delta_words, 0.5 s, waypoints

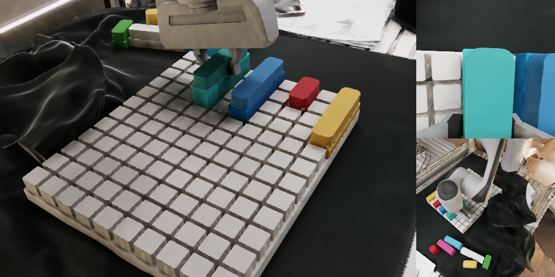R 0 351 584, 14 96 -23, 82 -24 -52, 32. Camera 425, -4 65 76, 100 6 0

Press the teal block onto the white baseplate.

R down 8 tipaway 0 close 32
